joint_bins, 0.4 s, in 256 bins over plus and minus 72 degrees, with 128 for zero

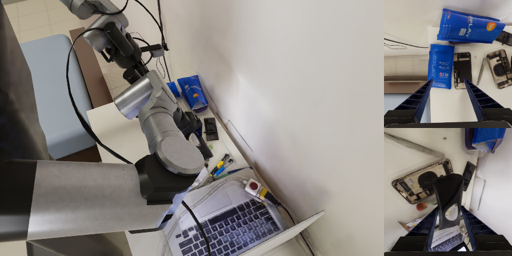R joints -69 -23 78 -95 -35 85 -88, 398 -15 69, 41 0 -91, 91 -1 41, 58. L joints -51 75 -69 -123 45 63 15, 360 250 96, 38 0 -93, 0 -100 0, 80. Camera 200 -414 761, 26 52 -81, 90 -44 0

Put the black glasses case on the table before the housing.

136 140 129 111 129 150 143 42 128 128 128 128 128 128 128 197
